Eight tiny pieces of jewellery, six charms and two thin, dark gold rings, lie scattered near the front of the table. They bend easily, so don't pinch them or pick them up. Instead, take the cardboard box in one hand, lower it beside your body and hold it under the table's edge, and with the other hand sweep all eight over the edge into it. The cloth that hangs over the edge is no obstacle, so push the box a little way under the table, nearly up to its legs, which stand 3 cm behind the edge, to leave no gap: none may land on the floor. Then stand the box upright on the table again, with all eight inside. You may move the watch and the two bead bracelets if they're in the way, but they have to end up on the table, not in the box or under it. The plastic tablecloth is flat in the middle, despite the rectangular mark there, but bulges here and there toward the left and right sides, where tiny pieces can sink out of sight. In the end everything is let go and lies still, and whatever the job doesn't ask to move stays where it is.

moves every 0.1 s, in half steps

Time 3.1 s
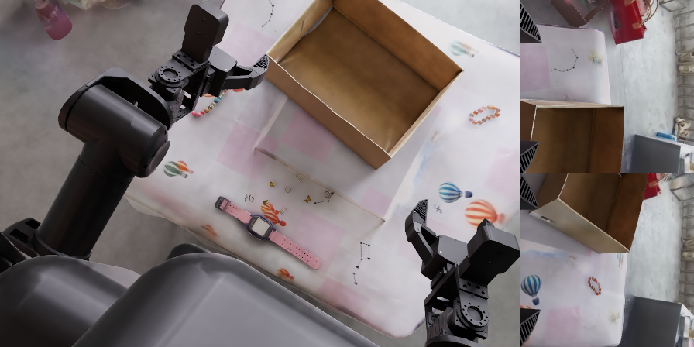C580 R581698272525560576595501468094e532649149 L495700345547559565581500442095e424660235

L513504507496502502460
L526510515492502506460
L545512526488504511462
L555514534486506512478e531500599
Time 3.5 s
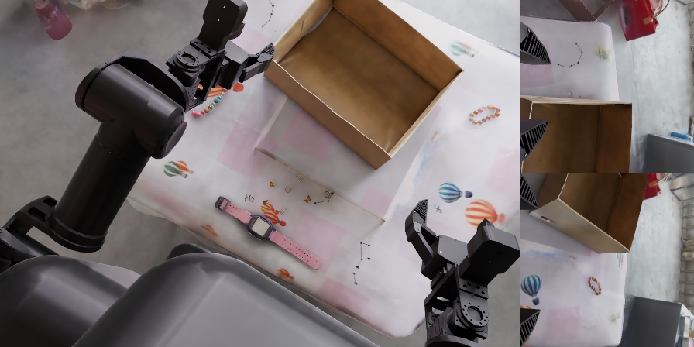C580 R581698272525560576595501468094e532649149 L501703347545567559580499440056e429660244

L567512544484508513494e540490617
L567518548483508518500
L567512541485508515500
L559510534486506512500
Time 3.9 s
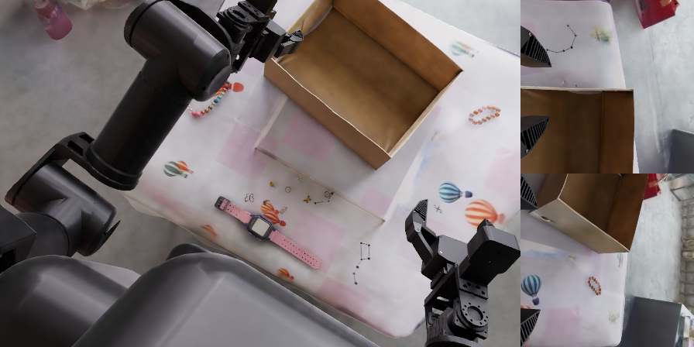C580 R581698272525560576595501468094e532649149 L513707355539578548577501436053e440657264

L539510527489504508500e535472570
L531504520492504506500e519474556
L508502514
L505498504
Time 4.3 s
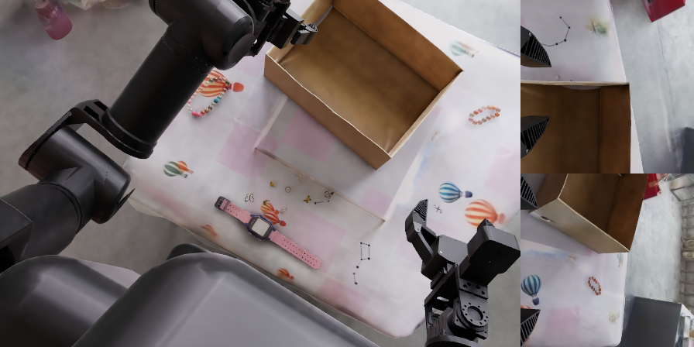C580 R581698272525560576595501468094e532649149 L518708358537582544576500435053e444653274

hold
hold
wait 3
L505524513500500500485
L511550524500500500485
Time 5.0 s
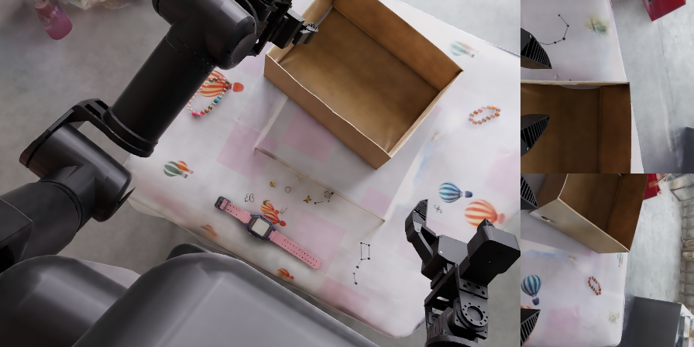C580 R581698272525560576595501468094e532649149 L519711360537582544576500435046e445652275

L511564526500500500489
L511564526
L512558523e512482530
L513548520e511480533
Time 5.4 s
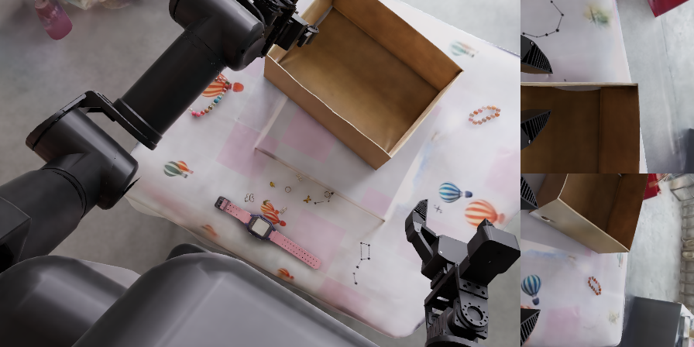C580 R581698272525560576595501468094e532649149 L522723365538582543576500435039e447650279

L502528517
L500508504501500502461
L503498501500500500461
L503498501500500500472
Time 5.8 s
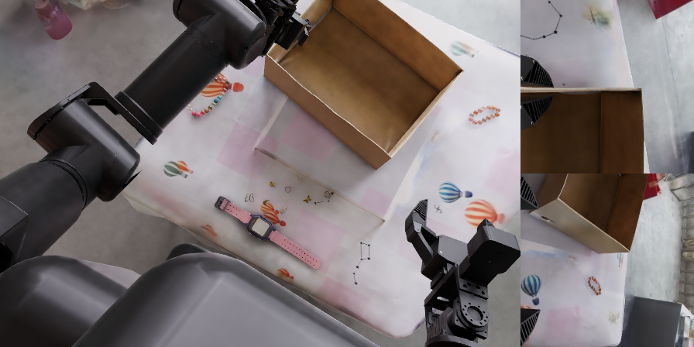C580 R581698272525560576595501468094e532649149 L522726366537582544576501435008e448648281

L504498500500500500492
L504500498
hold
hold
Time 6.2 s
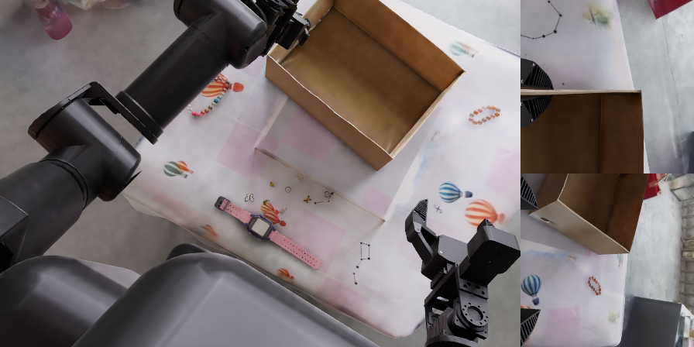C580 R581698272525560576595501468094e532649149 L522726366537582544576501435003e449648281

L502484499
L502468499
L502450504
L497442506e476494515
